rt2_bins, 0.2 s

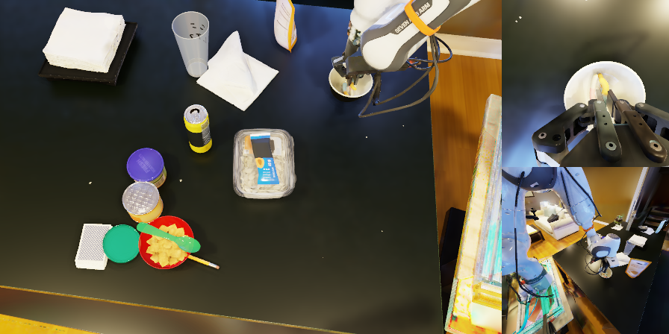R 473 -186 74, -2 -2 -100, 90 44 -3, 11. Camera 463 601 1011, 16 -43 -89, -93 -36 1

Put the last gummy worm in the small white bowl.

0 128 128 125 128 127 128 254
